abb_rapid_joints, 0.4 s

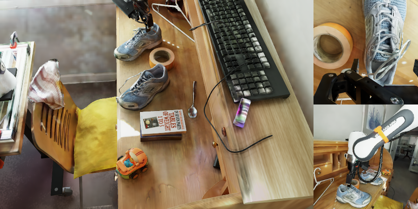R joints 19 30 -3 -103 2 137 -13, 646 188 284, 6 2 -100, -46 89 -1, 88. Camera 582 -834 1171, 7 55 -83, 99 -12 0
MoveAbsJ [19.1,29.6,-3.4,-102.6,1.6,137.2,-13.1], vmax, fine, tool0;
g_MoveTo 88.2;

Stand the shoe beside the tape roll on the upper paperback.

MoveAbsJ [7.7,20.7,-3.3,-112.7,5.7,139.9,-31.7], vmax, fine, tool0;
